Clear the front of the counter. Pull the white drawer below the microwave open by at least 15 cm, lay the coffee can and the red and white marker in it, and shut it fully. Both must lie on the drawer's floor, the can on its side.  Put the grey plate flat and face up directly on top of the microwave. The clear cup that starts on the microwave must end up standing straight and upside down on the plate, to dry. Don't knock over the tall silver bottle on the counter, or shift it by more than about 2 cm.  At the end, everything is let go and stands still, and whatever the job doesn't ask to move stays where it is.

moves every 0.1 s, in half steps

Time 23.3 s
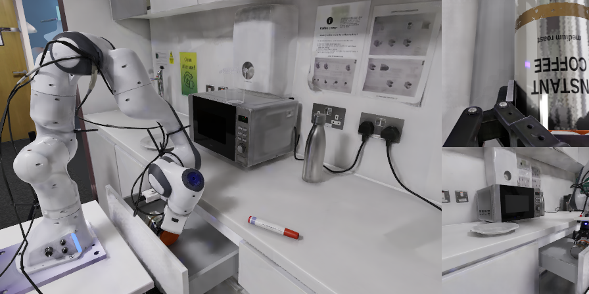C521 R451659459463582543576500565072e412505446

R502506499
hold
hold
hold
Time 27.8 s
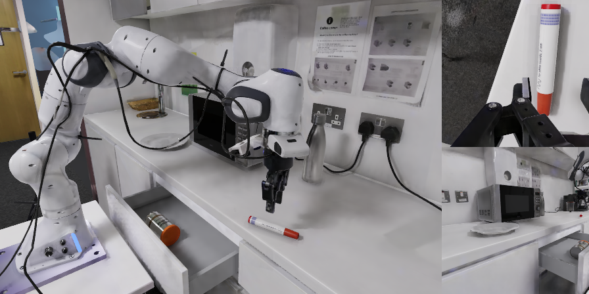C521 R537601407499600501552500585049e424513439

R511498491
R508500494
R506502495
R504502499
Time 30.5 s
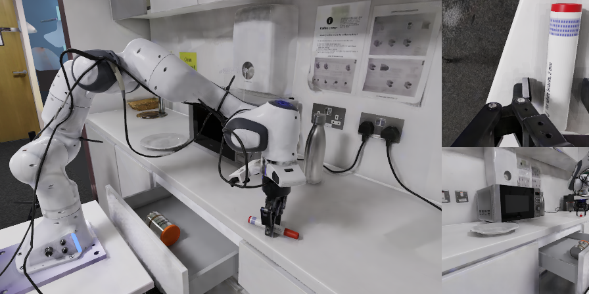C521 R537619407499600500553501585049e428517440

R496496499
hold
hold
hold
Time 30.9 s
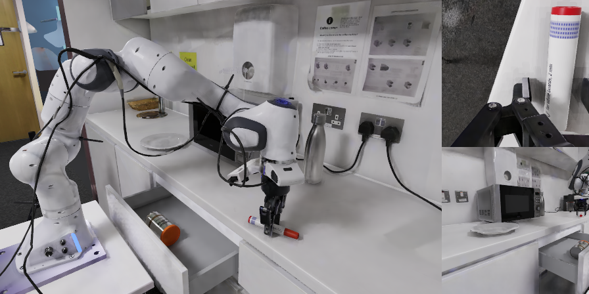C521 R537619407499600500553500585049e427516440

hold
hold
hold
R502500499498498499460
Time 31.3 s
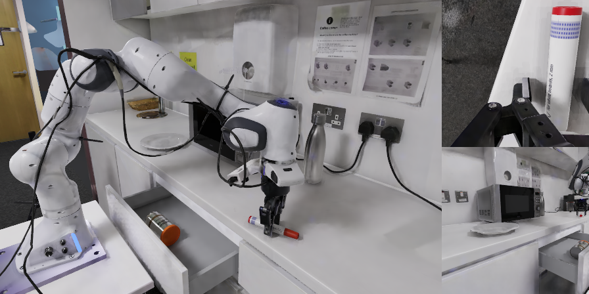C521 R537619407499600500553500585048e427516440

R502500499498498499460
R502500501500498500460
R500500500500498500464
R501500498500498500474
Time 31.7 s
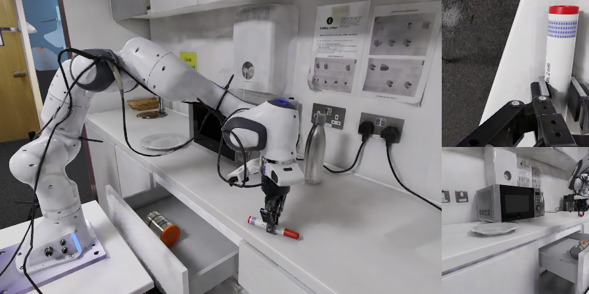C521 R537619407499600500553500585021e427516440

R501500498500498500479
R501500498500498500479
R501500498500498500479
hold
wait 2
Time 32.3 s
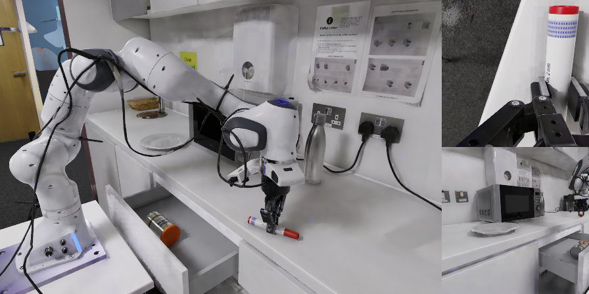C521 R537619407499600500552500585021e427516439

hold
R498476499
R496450499
R480432502500504500490
R462422507500506500490
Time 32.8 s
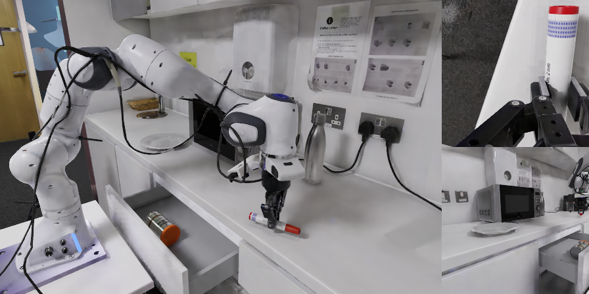C521 R537614407502600501552499585021e425514439

R426442517502512501490
R392466526503520503490
R357494538504526501490
R340508545502528499490
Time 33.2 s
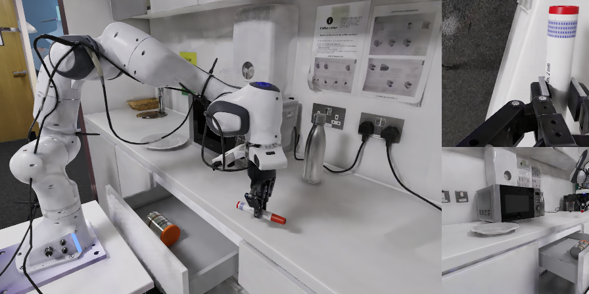C521 R526609410502600504558496581021e414507440

R330516550503530497490
R322518554504532495490
R326520556504530495490
R331524555501528496490
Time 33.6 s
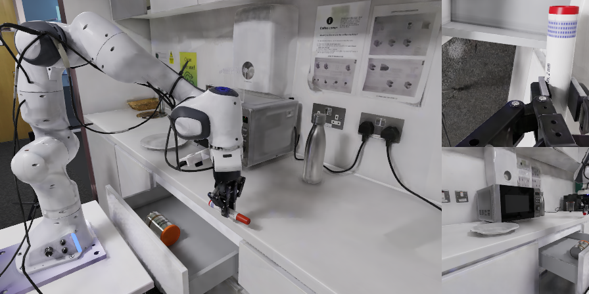C521 R504613417504600505569493572021e396499440

R341532554498524501490
R355540552494522505490
R376558550492518506490
R394572545491516508490
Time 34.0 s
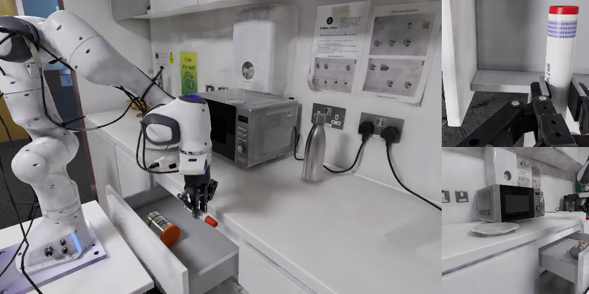C521 R484620424502600503575497566021e382496439

R425592534492512506490
R450606520494510505490
R474616509495508503490
R489624501495506503490
